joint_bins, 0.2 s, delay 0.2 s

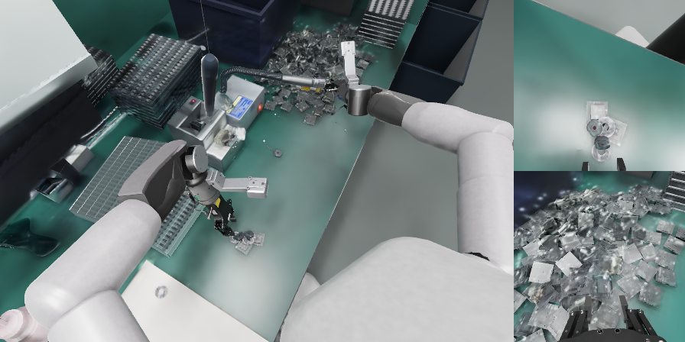R joints 62 58 -91 -55 107 3 -25, 613 -583 86, 70 -42 -58, -51 -86 0, 34. L joints -91 6 126 -62 -42 -1 -71, 382 -8 71, -37 -12 -92, -71 67 19, 36. Camera 123 88 879, 39 -27 -88, -57 -82 0

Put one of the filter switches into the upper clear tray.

129 136 127 116 126 133 126 125 132 127 129 130 129 127 130 126
